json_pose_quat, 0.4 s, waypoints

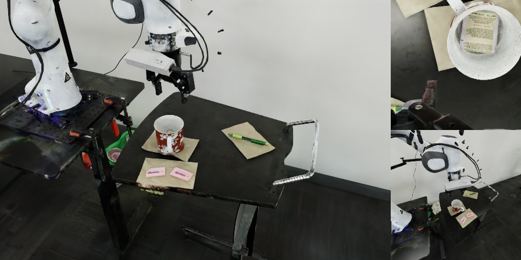R 493 -66 181, 3 3 -100, -98 22 -3, 88. Camera 837 -791 705, -27 73 -63, 94 35 0
{"arm": {"position": [0.493, -0.066, 0.181], "rotation": [0.023, -0.626, 0.780, 0.000], "gripper": 0.088}}

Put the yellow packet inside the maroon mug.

{"arm": {"position": [0.487, -0.074, 0.181], "rotation": [0.000, -0.618, 0.786, 0.002]}}
